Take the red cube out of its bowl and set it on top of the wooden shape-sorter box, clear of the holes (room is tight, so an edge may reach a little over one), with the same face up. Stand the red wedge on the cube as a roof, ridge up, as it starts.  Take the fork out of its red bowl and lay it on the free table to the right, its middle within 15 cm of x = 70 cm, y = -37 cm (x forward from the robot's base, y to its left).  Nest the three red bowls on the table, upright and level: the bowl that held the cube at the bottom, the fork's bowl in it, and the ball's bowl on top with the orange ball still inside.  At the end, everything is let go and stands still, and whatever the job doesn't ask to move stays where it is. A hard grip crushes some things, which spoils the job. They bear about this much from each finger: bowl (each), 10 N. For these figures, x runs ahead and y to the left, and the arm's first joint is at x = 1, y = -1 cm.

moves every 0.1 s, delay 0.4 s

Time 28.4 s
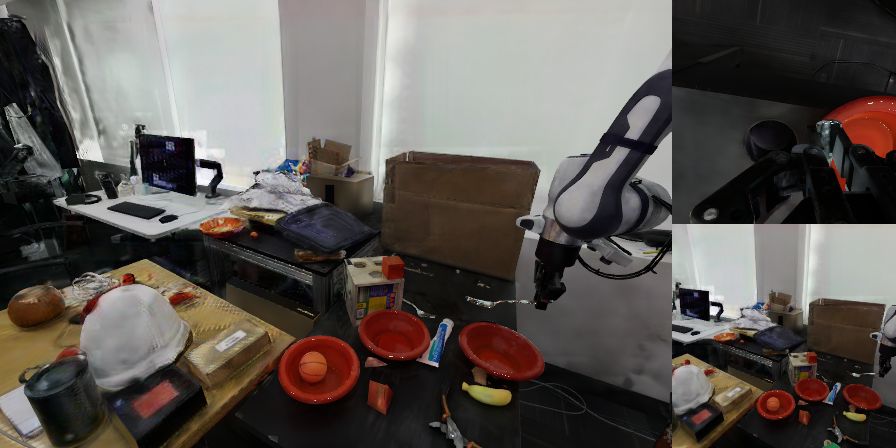C521 R627606401502600502464502407014e641447341

R493520556503500511490
R492527554503500511490
R492534552503500511490
R492538549502500510490
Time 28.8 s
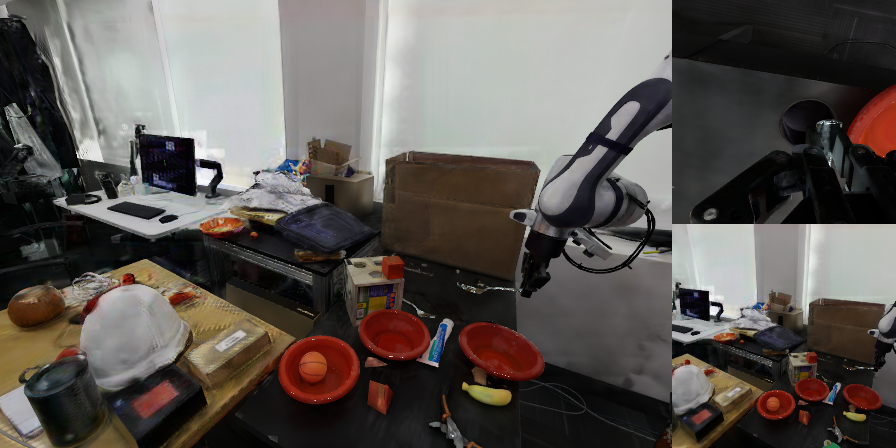C521 R627607415494600504465502406014e648453346

R493548541502500508490
R493552533501500506490
R493552527501500505490
R493545522501500504490
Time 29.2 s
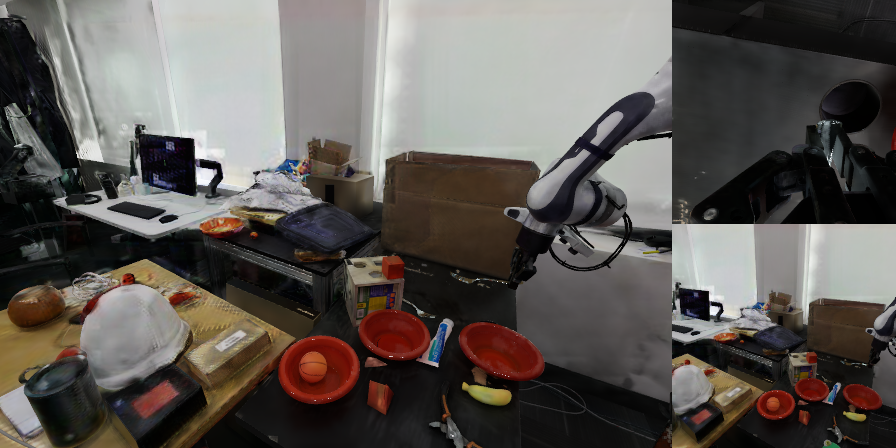C521 R626611428487599507465502406014e654462352

R494539518501500504490
R495534514501500503490
R495530512501500503490
R495526510501500503490
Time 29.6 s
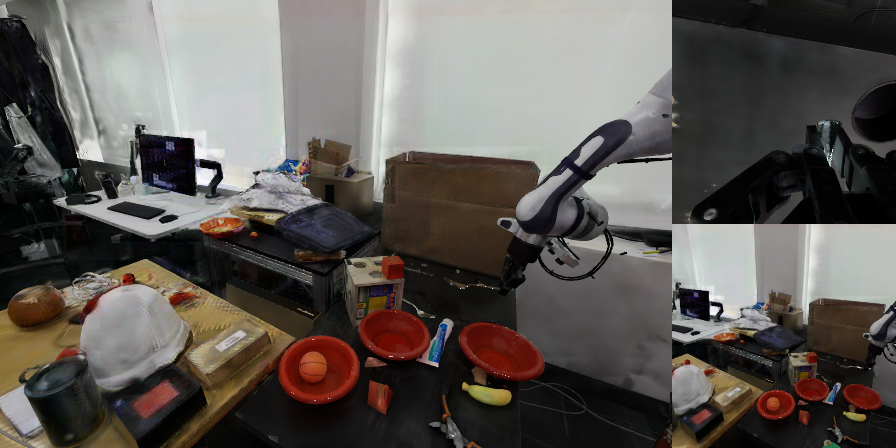C521 R626622435484598507465501406014e656473357

R496524509502500503490
R496522508
R497521508
R497521508
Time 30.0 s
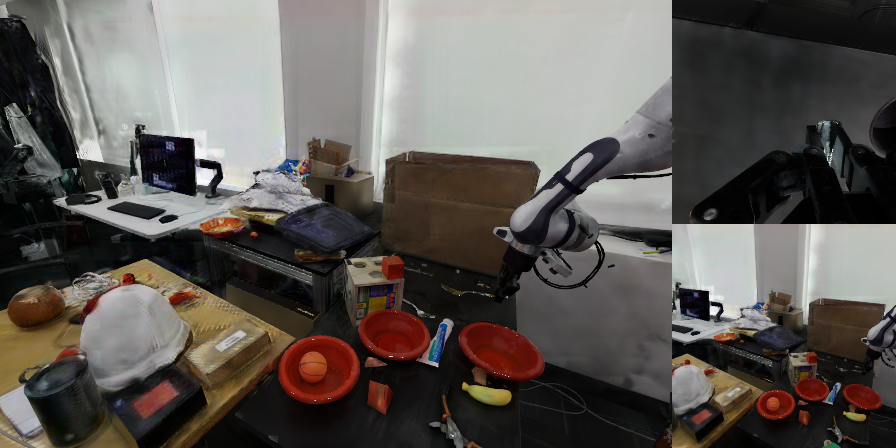C521 R626629437483598507464500407014e656481359

R497520508
R497517508
R497515508
R497512508
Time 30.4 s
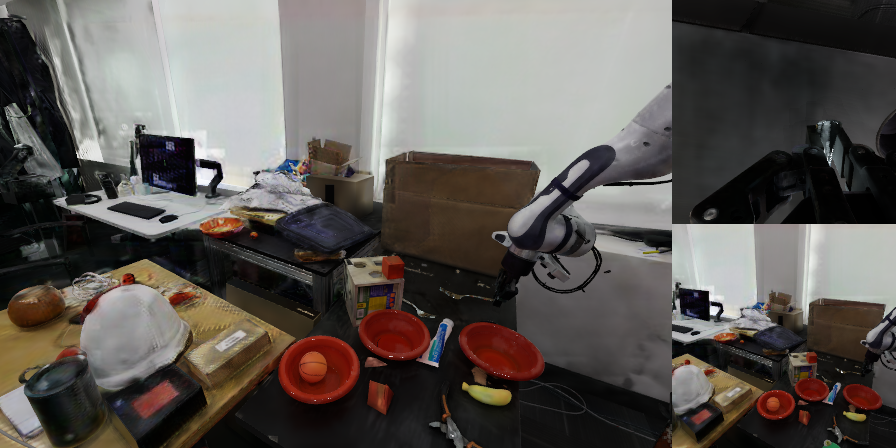C521 R626633437483598507464500407014e656484360

R497511507
R496511507
R496511506
R497510506
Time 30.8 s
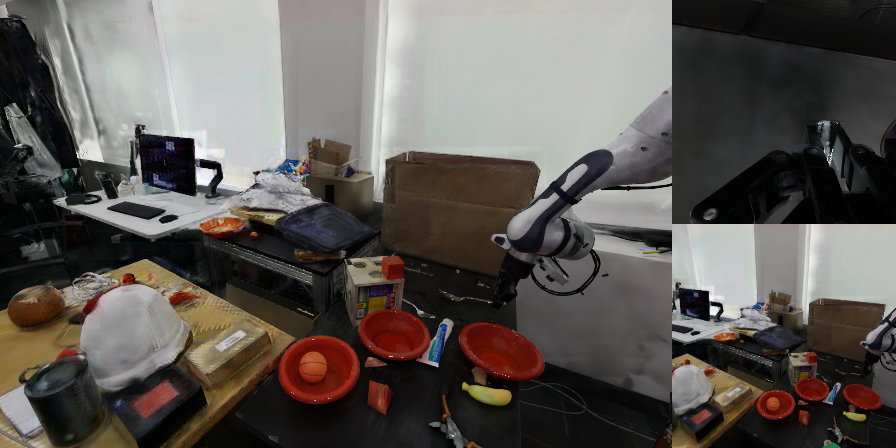C521 R626635437483598506464500407014e656486360

R498508505
R500504504
R500501502
R500498501
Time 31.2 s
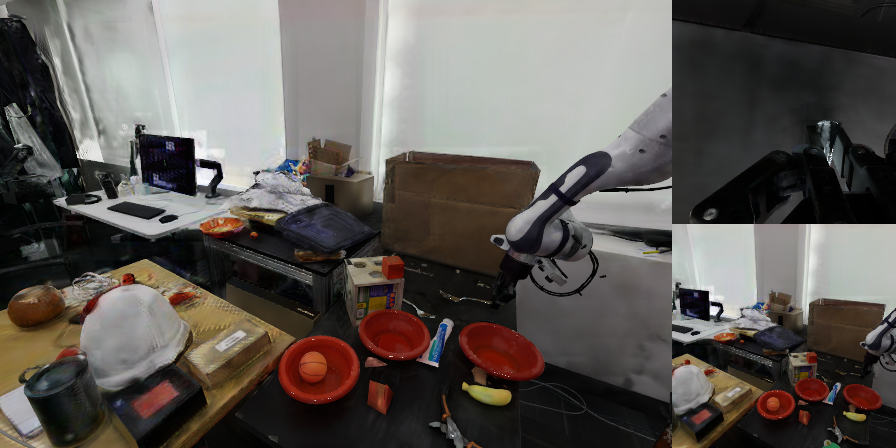C521 R625636438482598507465500406014e656488360

R501498500
R500498499
R500498499
R500498498
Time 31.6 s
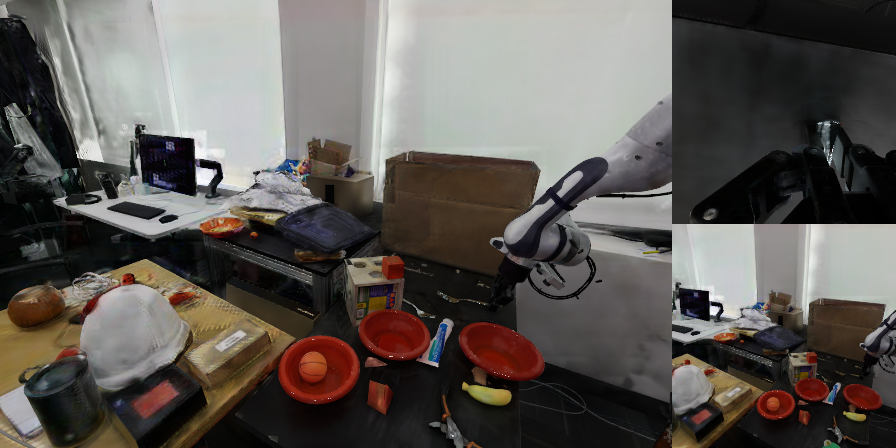C521 R625638439481598509464501407014e656490361

R500498498
R501499498
R501499498
R501499498
R501499498499499499526
R500499498499499499526
R500499498499500499525
R500499498499500499517
R500499498499500499508
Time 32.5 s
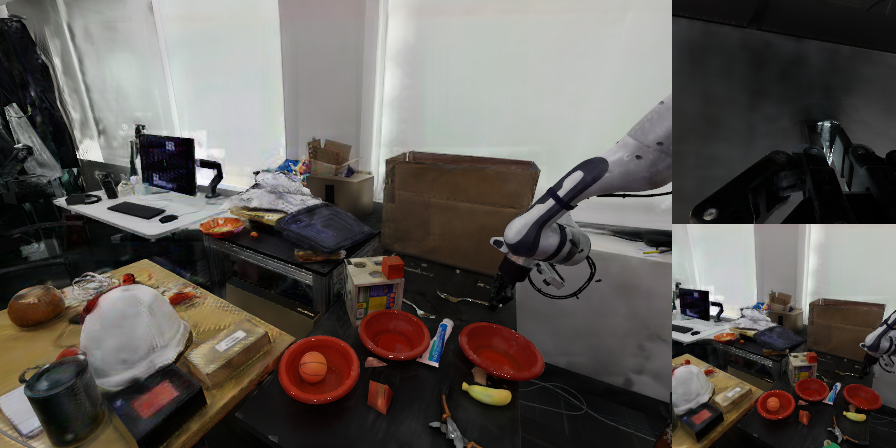C521 R625638439480598509464501407014e656490361

R500499498
R501499498
R501499498
R502499499
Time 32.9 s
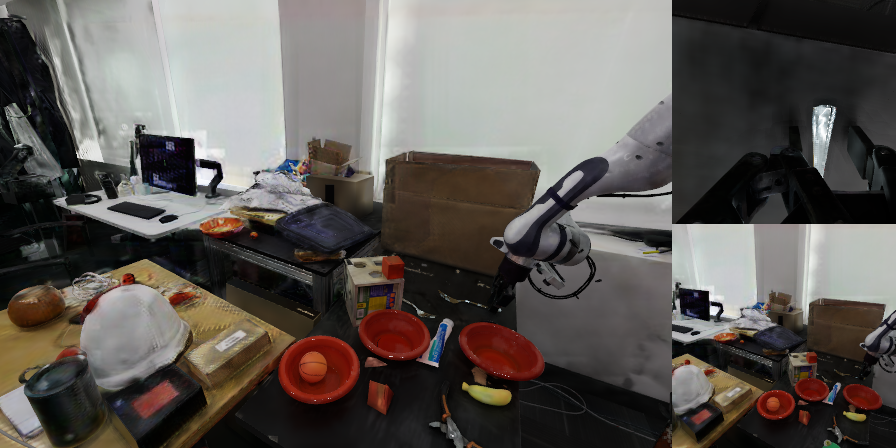C521 R625638439480598509464501407040e656490361

R502498499
R502498500
R501498500
R501489499497504503500
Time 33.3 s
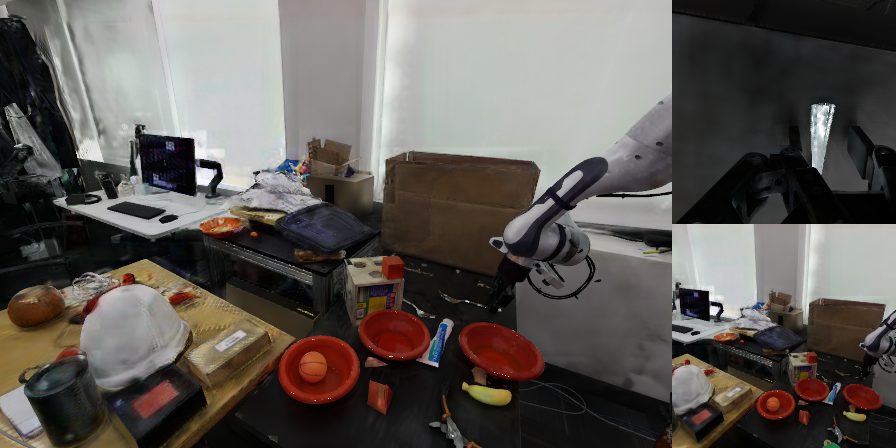C521 R624638439480598509465501406040e656490361

R500479499495508506500
R500465499492514510500
R499453499490517513500
R498447496488519515500
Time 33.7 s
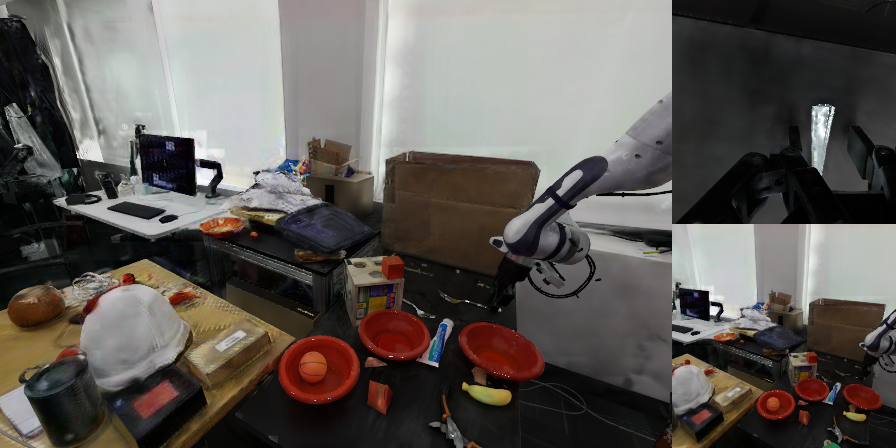C521 R625637439481598508464501407040e656489361

R498445493488520515500
R498452486488521515500
R498460479488521515500
R498473468487521515500
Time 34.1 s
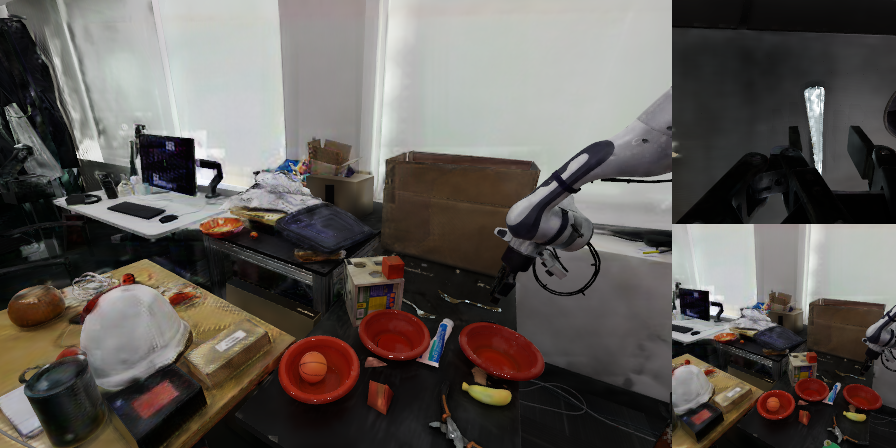C521 R625629440475597503453490413040e659484359

R499482460487521515500
R500490454488520514500
R500494451490519513500
R500495459493516511500
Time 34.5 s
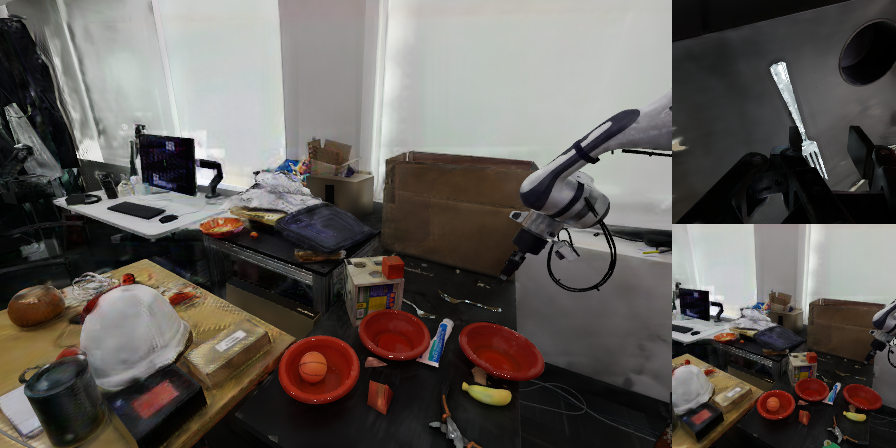C521 R625615437461592498438472427040e667475356

R501497461494516510500
R501497461494516510500
R502497469496513508500
R503498468496514509500
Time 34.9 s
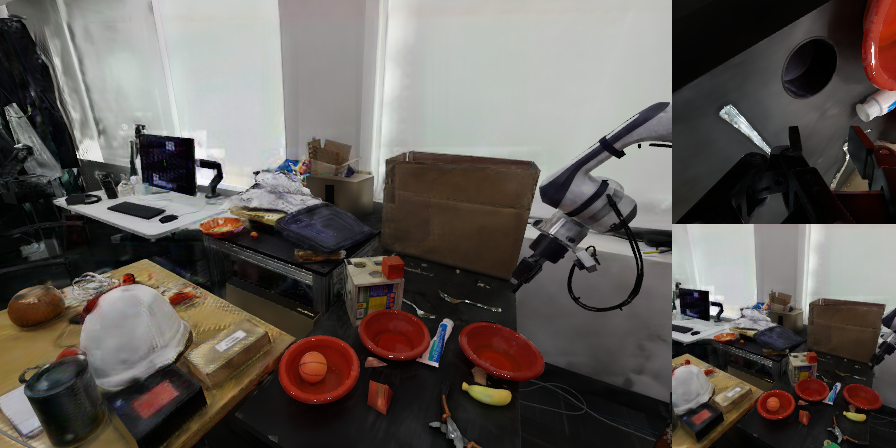C521 R625614423448585494430453446040e676471353

R503499467495516510500
R501498476497514508500
R502501474496515509500
R500504475495516509500
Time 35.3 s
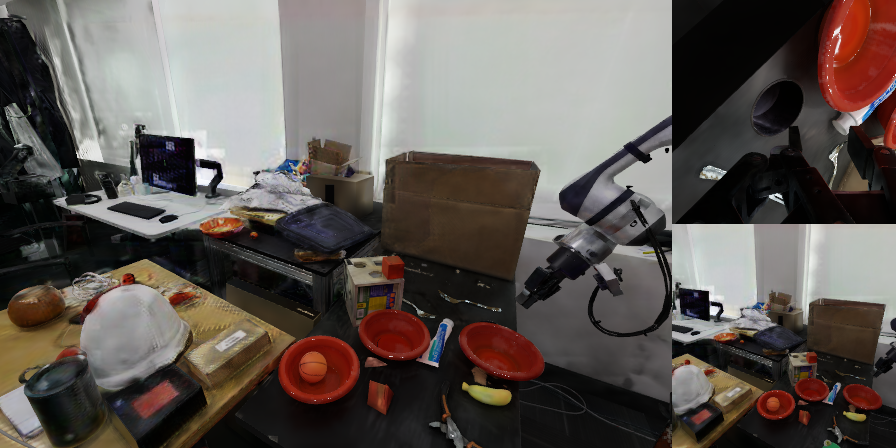C521 R625615410439579494428441462040e684469349

R499504483497514508500
R499506485498513508500
R499506490498513508500
R499505492498513507500
